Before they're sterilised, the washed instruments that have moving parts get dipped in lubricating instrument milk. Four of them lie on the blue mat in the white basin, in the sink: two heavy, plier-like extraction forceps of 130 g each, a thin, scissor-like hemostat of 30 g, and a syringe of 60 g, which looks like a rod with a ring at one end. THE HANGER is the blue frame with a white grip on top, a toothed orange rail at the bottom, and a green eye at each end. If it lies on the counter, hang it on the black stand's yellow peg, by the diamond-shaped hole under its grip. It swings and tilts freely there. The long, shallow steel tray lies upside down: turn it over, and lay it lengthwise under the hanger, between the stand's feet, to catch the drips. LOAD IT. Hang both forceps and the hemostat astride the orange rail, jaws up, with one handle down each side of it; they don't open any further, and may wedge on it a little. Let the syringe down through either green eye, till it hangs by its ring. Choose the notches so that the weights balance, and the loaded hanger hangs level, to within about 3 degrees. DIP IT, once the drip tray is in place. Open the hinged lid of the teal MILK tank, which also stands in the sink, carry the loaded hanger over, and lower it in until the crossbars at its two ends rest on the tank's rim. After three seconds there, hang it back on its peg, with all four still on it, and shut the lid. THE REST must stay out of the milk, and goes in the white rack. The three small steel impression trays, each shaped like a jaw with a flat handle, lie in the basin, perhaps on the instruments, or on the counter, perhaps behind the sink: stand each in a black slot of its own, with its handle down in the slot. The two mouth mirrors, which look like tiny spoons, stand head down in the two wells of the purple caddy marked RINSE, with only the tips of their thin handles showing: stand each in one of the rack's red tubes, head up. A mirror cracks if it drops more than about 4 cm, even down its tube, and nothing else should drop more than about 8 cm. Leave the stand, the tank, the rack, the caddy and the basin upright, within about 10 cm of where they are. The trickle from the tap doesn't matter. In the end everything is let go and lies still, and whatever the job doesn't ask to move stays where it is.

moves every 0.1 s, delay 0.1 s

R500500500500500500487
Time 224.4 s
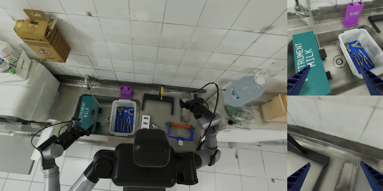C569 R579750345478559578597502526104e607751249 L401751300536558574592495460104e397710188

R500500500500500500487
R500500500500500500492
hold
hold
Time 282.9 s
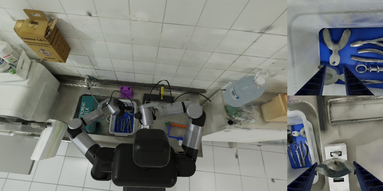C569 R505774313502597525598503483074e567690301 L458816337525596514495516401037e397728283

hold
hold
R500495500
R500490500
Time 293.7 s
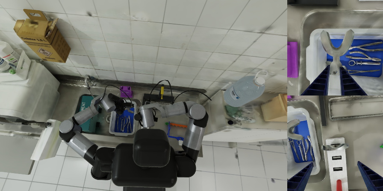C569 R505766309501597525599503483092e568686299 L465785332540591509500509400021e391718280

L528464484486492475490e494519487
L524456487486492472490e493519484
L519449490487492472490e493519483
L511445494489492473490e494518482
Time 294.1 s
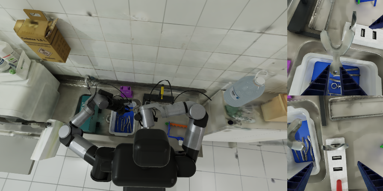C569 R505766309501597525599503483092e568686299 L476767325572569498510486401021e389725275

L504446497491493474490e494515482
L497452499494494478490e495512484
L493462501496495483490e496509487
L494477501498497490490e498505493
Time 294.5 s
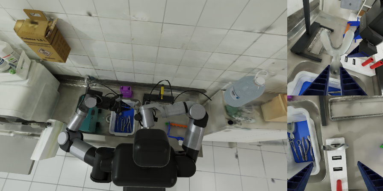C569 R505766309501597525599503483092e568686299 L476747323591542498511473404021e387730269

L497492501499499496490e500502498
L499498500
hold
hold
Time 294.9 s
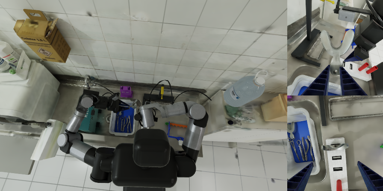C569 R505766309501597525599503483092e568686299 L476745324592539499511472405021e387731267

hold
Re499500500
R499499500499499500500e499501500
R497499500498497500500e500502501
R496498500498495501500e500503501
R495498499497493501500e501504501
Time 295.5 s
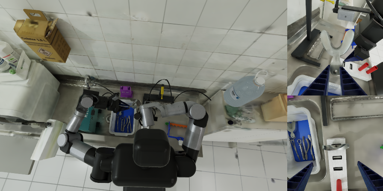C569 R504765309500597523599503487092e568686299 L475745324592539499511472405021e387731267

R494497500496492501500e502505501
R493496501496490502500e502506501
R491496501496489503500e503507501
R491495501496488504500e503507501
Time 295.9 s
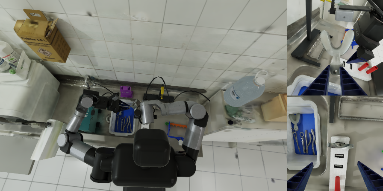C569 R501763310494598518600505502092e569688300 L475745324592539499511472405021e387731267

R491493502496487504500e504508501
R490492503496487505500e503509501
R490492503495486506500e503509501
R490492503495484506500e504509501
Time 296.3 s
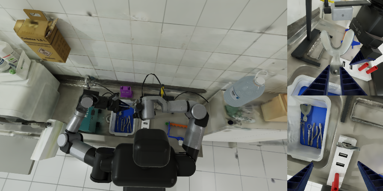C569 R497760310486598511597511520092e570691300 L475745324592539499511472405021e387731267

R490490505497484507500e504509501
R490489504497484508500e504510501
R490489504497484509500e505510501
R491488506498484510500e505510501
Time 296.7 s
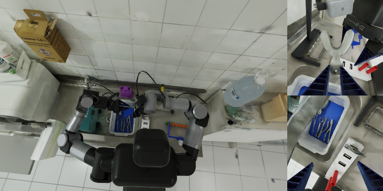C569 R493755312473596501586524545092e572695301 L475745324592539499511472405021e387731267

R492487507499484511500e505510500
R492487508499484511500e505510500
R493487508500484511500e504510500
R494487508501484512500e504511500
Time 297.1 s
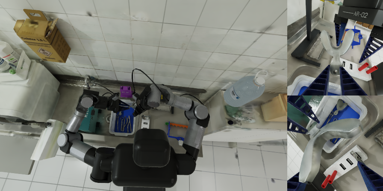C569 R490749315459591492567536565092e574698301 L475745324592539499511472405021e387731267

R495486508501485513500e505511500
R496486509502486513500e505510500
R497486510503487513500e504509499
R498487510503488513500e504509499
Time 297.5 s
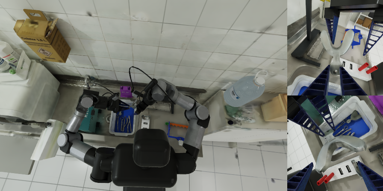C569 R487743319445582484542543579092e576702300 L475745324592539499511472405021e387731267

R499487510504489512500e504509499
R500488510504489512500e504509499
R500488510504490512500e504508499
R501490510504492511500e504508499
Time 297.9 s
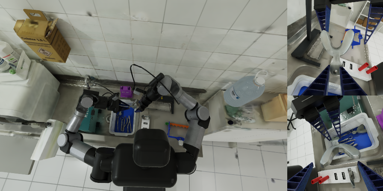C569 R487738323435573480521543588092e577705300 L475745324592539499511472405021e387731267

R501490508505493510500e504507499
R502492507505494509500e504507499
R502493507504495509500e503506499
R502494507503496507500e502505499
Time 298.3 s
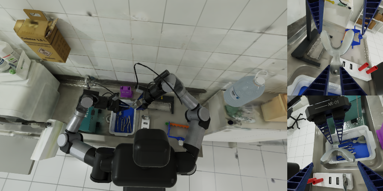C569 R488734325428566478508539592092e579707300 L475745324592539499511472405021e387731267

R502495506502497506500e501503500
R501496503502497504500e501503500
R501499502e500502500
Re500501500
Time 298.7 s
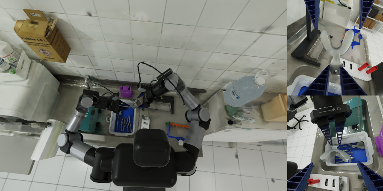C569 R489732328425562478501536593092e579708299 L475745324592539499511472405021e387731267

hold
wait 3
R494505498499500501500
R491509497498501501500
R491510496
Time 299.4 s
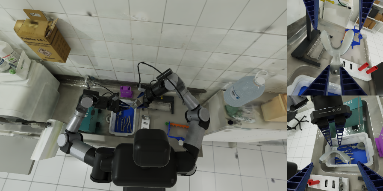C569 R487734327424561477501537593092e579709300 L475745324592539499511472405021e387731267

R492508497499501500500
R493506497
R495505498
R496505498499501500500
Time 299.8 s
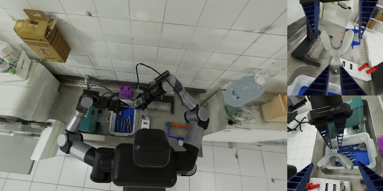C569 R484736326424560477502537593092e578711300 L475745324592539499511472405021e387731267

R495505498
R495505498
R496504498
R498502499499501500460
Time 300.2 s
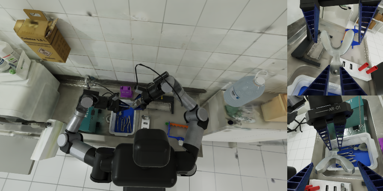C569 R483737326423560477503538592092e578712300 L475745324592539499511472405021e387731267

R499501499499501500460
R499501499500500500460
R499501499500500500460
R499501499500500500460
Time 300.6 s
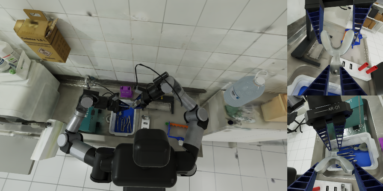C569 R483738326423560478504539592068e578712300 L475745323592539499511472405021e387731267

R499500499500500500460
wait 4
L501500501500500500517
L501500501500500500517
L500500500500500500515
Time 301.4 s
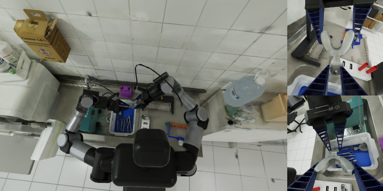C569 R482738326423560478504539592068e578712300 L476744324592539499511472405035e387731267

L500501499
hold
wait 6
L490496501e498496498
L473488501e494490495
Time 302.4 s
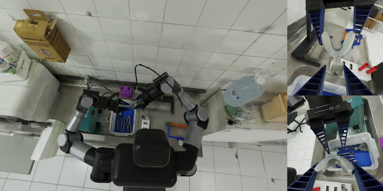C569 R482738326423560478504539592068e578712300 L474744323592539498510471405038e386730267

L469484503e493489494
L483491503e496494497
L495497501
L499500500
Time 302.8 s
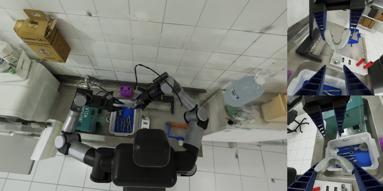C569 R482738326423560478504539592068e578712300 L467740324592539499511472405038e385727266

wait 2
R500501500e499500500
R500502499499501499490e499499500
R500504496497502497490e498498501
R499506494496502495490e497496501
R499507492496503493490e497495501
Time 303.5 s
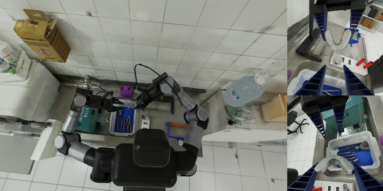C569 R482739325425562478508542590068e578712300 L467741324592539499511472405038e385727266

R499509490495504491490e497495501
R500511488495505490490e497494501
R500512488494506489490e497493501
R501512488494507489490e497492501
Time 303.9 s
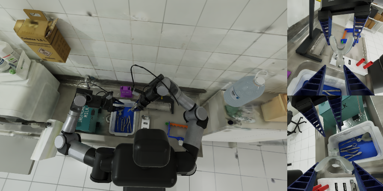C569 R481742320432570478522548585068e576709301 L467741324592539499511472405038e385727266

R502513487494509488490e497492501
R503515486494510487490e496491501
R504515487494510486490e495490501
R506516488495511486490e495490501
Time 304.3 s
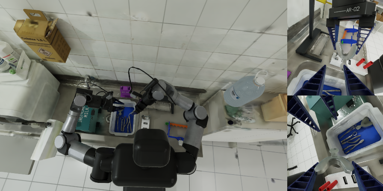C569 R482748315442579480543550575068e575706301 L467741324592539499511472405038e385727266

R507517487495512485490e495490501
R508517486496513485490e495489501
R509516487497514485490e495489500
R511516488497515486490e496489500
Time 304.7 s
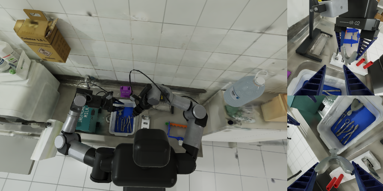C569 R485754310456589485568543559068e572701301 L467741324592539499511472405038e385727266

R512516489498515486490e496489500
R513516491499515486490e495489500
R514515491500515487490e495489500
R515515492500516488490e496490499
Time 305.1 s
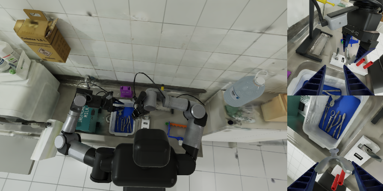C569 R489760306471595492587530539068e570697301 L467741324592539499511472405038e385727266

R515513493501516489490e496490499
R515512495502515489490e496490499
R515511495502514490490e496491499
R515511495502514491490e496492499
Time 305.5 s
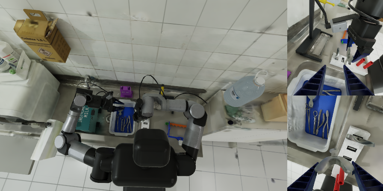C569 R495765304484599498597516517068e569693301 L467741324592539499511472405038e385727266

R515510496502513491490e497492499
R514509497503512492490e497492499
R514507497503511494490e498493499
R512506497503509495490e499494499
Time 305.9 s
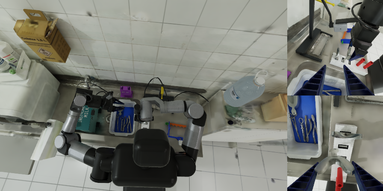C569 R500768302495600504600505498068e567690301 L467741324592539499511472405038e385727266

R510505500503508495490e499495499
R508504499502505496490e498496499
R507504499501504497490e500497499
R505502500501502498490e501498499
